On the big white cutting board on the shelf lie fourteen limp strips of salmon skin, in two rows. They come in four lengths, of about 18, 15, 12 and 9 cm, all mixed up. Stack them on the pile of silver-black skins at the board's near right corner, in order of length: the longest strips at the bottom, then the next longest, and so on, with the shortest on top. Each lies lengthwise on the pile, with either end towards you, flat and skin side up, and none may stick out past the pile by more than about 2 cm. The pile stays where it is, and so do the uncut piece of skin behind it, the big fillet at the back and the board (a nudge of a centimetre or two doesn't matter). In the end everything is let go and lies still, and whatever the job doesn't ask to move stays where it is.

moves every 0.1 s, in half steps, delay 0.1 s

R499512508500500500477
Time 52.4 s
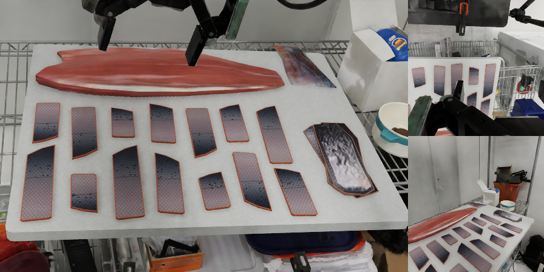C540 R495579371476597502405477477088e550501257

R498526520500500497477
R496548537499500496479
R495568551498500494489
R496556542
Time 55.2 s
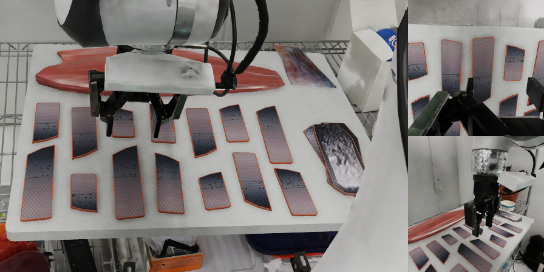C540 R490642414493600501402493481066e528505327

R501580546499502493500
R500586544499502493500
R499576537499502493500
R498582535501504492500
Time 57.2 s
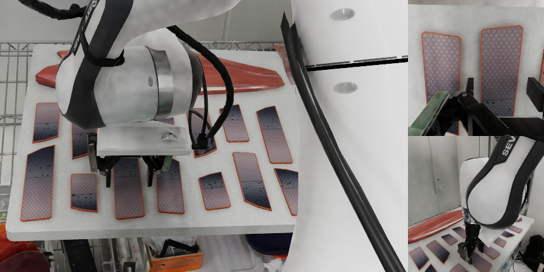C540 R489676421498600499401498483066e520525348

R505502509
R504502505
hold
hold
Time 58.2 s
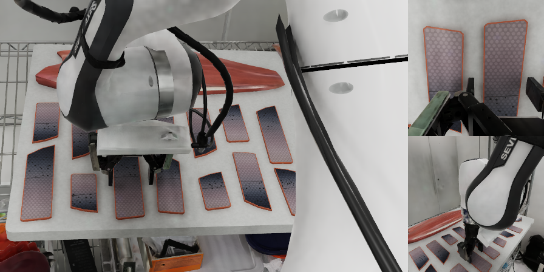C540 R490676422500600500401500484062e519526349

R496520495
R496522495
R496520498
R496514501
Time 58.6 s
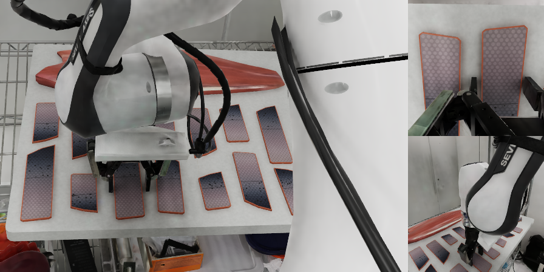C540 R489679421500600499401500484059e518527350

R498508504
R498508504
R498508504
R498508504
R498508501
R498508501
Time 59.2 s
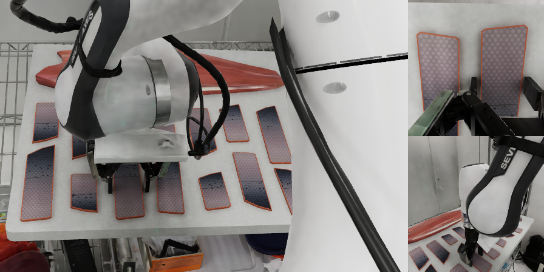C540 R489679421500600500401500484059e518528350

R500508500
R499508498
R499508498
R500508497
R500508497
R500508497
R500502497
R500494497
R500496497
R500496497
R500496497500498500494
R500494497500498500494
R500496497499498498460
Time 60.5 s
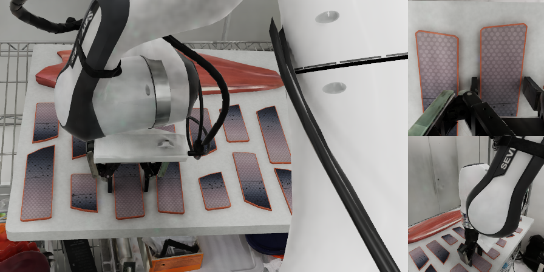C540 R489679421500600500401500484055e518528350

R505494496499500498460
R506496495499500498460
R508496494499500498460
R508496494499500498460
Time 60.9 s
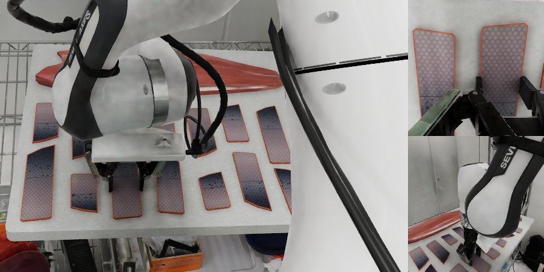C540 R488679422499600501401500483048e518528350

R508496494499500498460
R508480494
R508464494
R508434494
R508404494
R513372494
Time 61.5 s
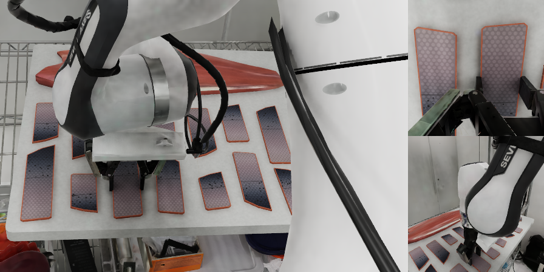C540 R488677422500600501401500483048e518527349

R522352492
R549370494
R576398495
R579432490
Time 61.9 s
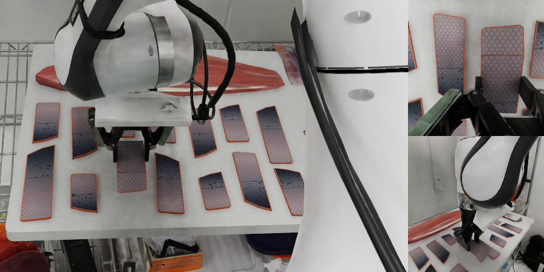C540 R491661427500600503401501485048e521520344

R589456495493498501490
R588468498494498502490
R574472496494498502490
R575470501494498502490
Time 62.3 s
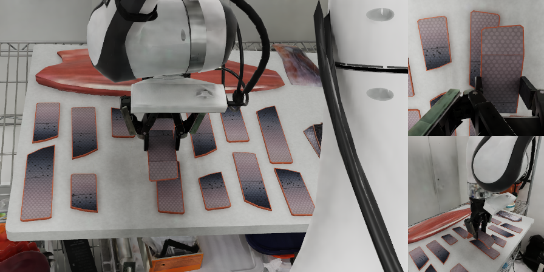C540 R505660430501600502401502486048e526517343

R576470505495498504490
R565470504495498504490
R570470510495498504490
R574470515494500505490
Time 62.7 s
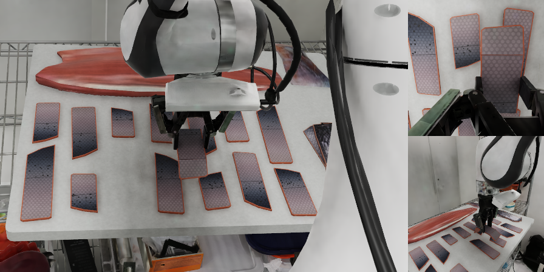C540 R515660432502600502401503486048e530517344

R563470513495498507490
R566472518495500507490
R569476521495498507490
R559478519495498507490
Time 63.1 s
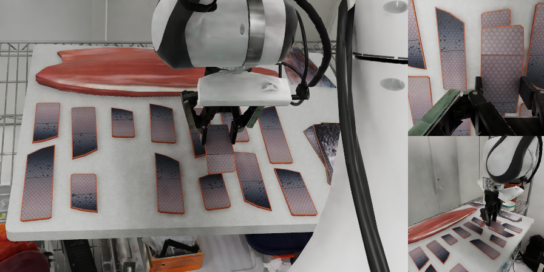C540 R527658435503600502401503487048e534518345

R562480522495498507490
R567480525495500507490
R557482523495500507490
R561482525495500507490
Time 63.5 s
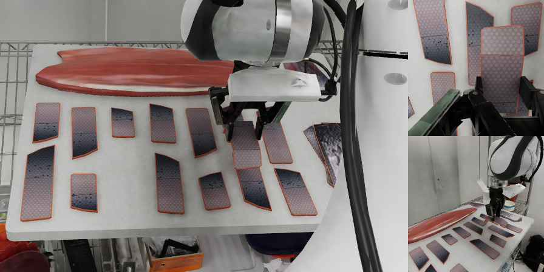C540 R539658439503600502401503488048e538519346

R566482527495498507490
R556480524496498508490
R563480526496498508490
R567480528496500508490
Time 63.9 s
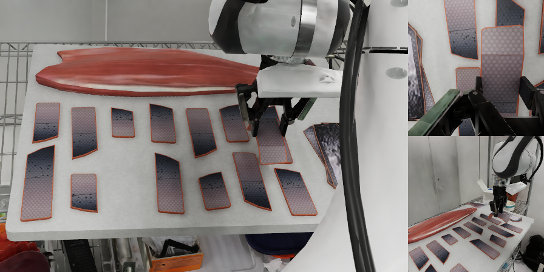C540 R550658443504600502401504488048e542521348

R557480526496500508490
R562482529496500508490
R567482531496498508490
R556482527496498508490
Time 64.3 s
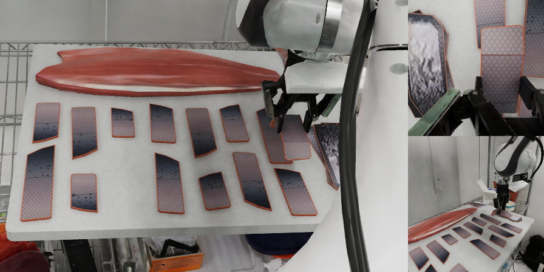C540 R561657447504600501401504489048e546524351

R561482530498498510490
R565482532498500510490
R557482529498498510490
R562482532498498510490
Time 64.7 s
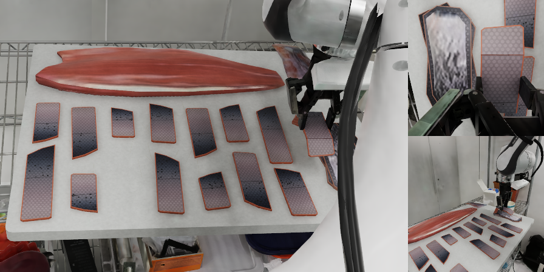C540 R573657451504600501401504490048e550527353

R566484534498498510490
R557482531498500510490
R558496533498498510490
R559510534498498510490
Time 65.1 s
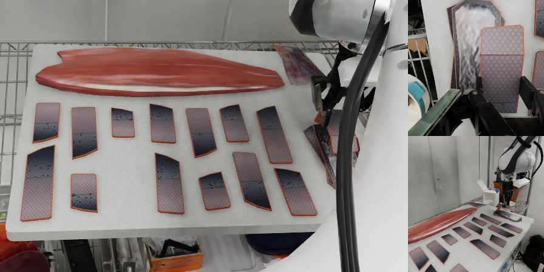C540 R584658455504600501401504491048e554532355

R541510528498498510490
R524518504499498511490
R506522479500498510490
R495528465500496510490
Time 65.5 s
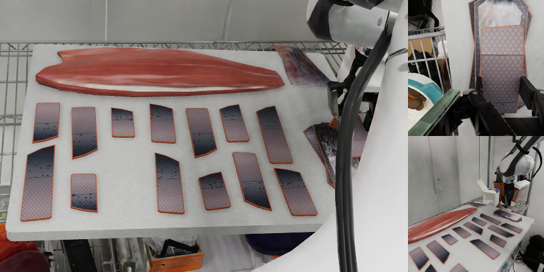C540 R592663456504600499400504491048e558538358

R489528465502496509490
R489522468502498509490
R488518476502498509490
R489512483502498509490
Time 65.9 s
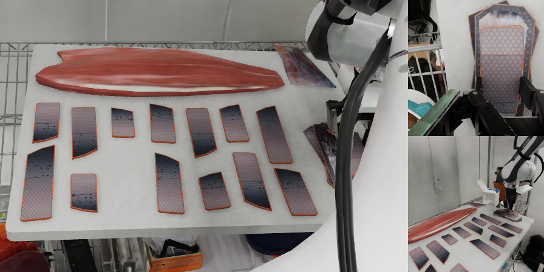C540 R593670452504600498400503491048e559540359

R491506489505498509490
R491504492505498509490
R491500492505498509490
R489498493504498507490
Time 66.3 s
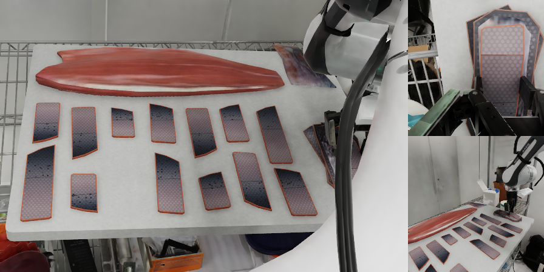C540 R593674450504600498401503490048e559541359

R489498496502498509490
R489498496502498509490
R489494496504498507490
R489490499504498507490
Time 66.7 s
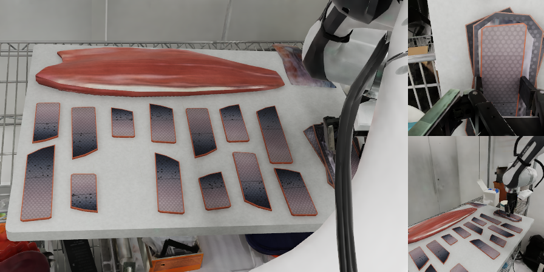C540 R593676450504600498401503490048e559542360

R489490499504500507490
R489490499504500507490
R489490499504500507490
R489490499504500507490
R490490498504498507490
R492490496502498506490
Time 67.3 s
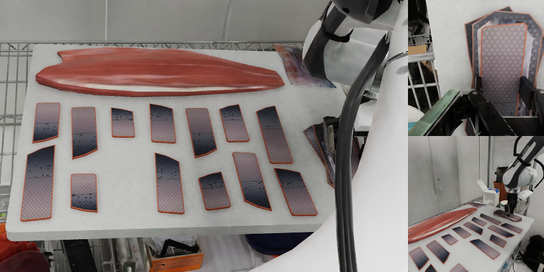C540 R593677450502600499400502491048e559542360

R492490496
R492488496
R493488495
R497488497
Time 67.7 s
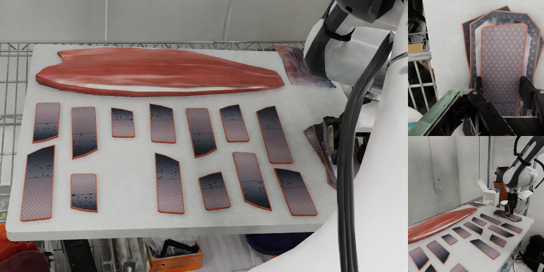C540 R592677450500600500401500490048e560542360

R500490497
R503494497
R503498497
hold
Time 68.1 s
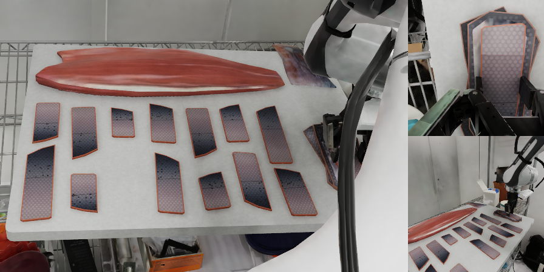C540 R591675450500600500401500490048e560540359

hold
hold
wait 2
R501502502498500501516
R501500502498500501516
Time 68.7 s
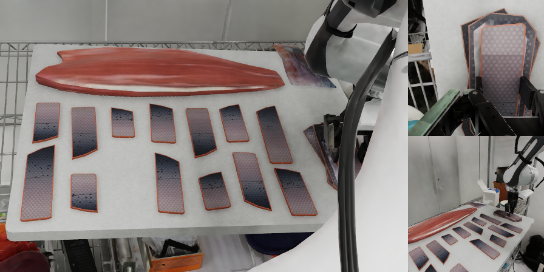C540 R591675449500600500401500490048e560540359

R501490502498500501516
R498480501498500501511
R485466507
R470452514
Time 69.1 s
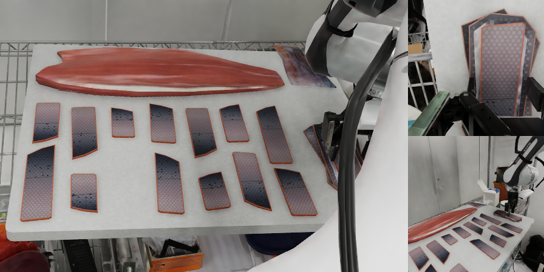C540 R591674450500600500401500490063e559539358

R444460523
R424472531
R423486529
R420498532
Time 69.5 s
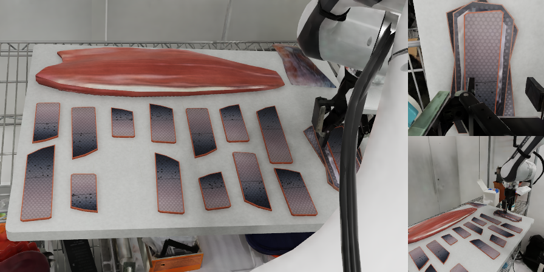C540 R582669453498600501401498488063e556537358

R420504534
R433506534
R432512540
R436518542
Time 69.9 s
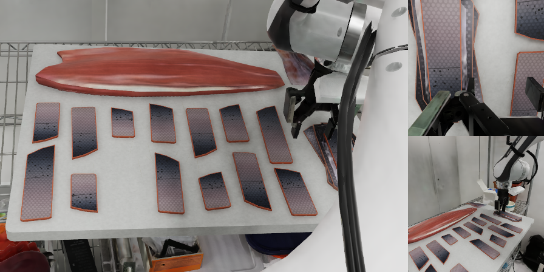C540 R570668456498600500401498488063e551537359

R440524541
R458524534
R474534529
R488540523
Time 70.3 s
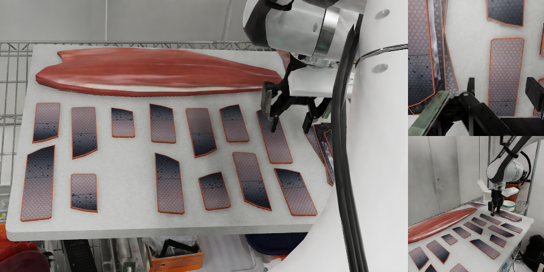C540 R562669459498600500401498488063e548539360

R494542521
R495542522
R493538523
R493534523
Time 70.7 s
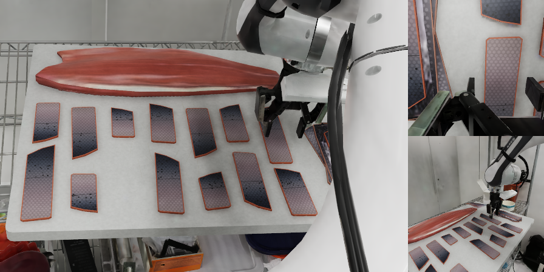C540 R560673460498600499401498488063e547543362

R493532523
R492530522
R494530521
R496526521
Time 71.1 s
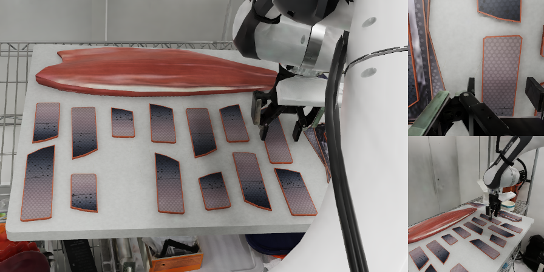C540 R559676461498600499401497488063e547545363

R499520521
R501516520503502495500
R501514520503502495500
R501514520502502496500
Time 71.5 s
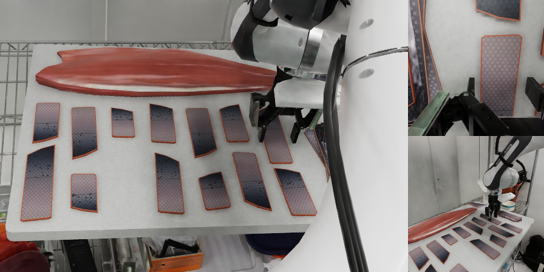C540 R558677461498600499401497488063e547546364

R502514519502502496500
R503512516
R503510510
R505506506
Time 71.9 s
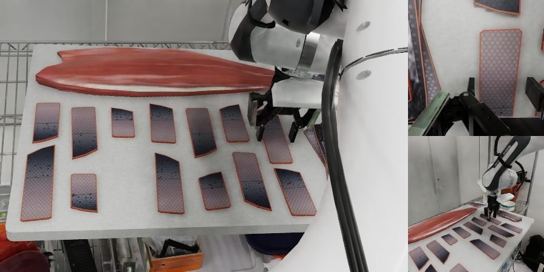C540 R557678463498600500401498489063e547548364

R507502502
R506498501
R504496499
R503496497
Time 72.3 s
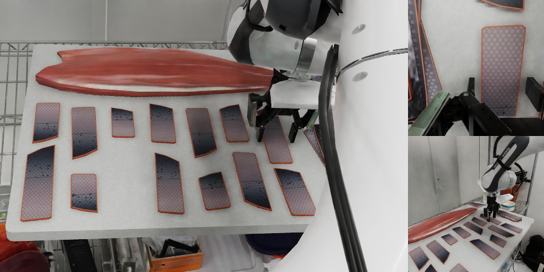C540 R558679464499600500401499489063e546549365

hold
R499498496
R499498496
R497498497
R499498496
R499498496
R499498496
R497500497500500500460
